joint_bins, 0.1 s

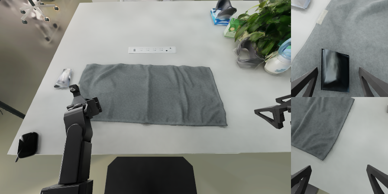R joints 23 42 -26 -114 -54 26 68, 402 -387 162, 52 24 -82, 42 -91 0, 99. L joints -9 -2 5 103 2 16 -54, 472 293 23, 61 23 -76, 36 -93 1, 74. Torso joints 64. Base. Camera 215 27 557, 49 1 -87, 0 -100 -1

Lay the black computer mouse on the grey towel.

128 128 128 128 128 128 128 252 128 128 128 127 128 128 128 188 128 128 128 128
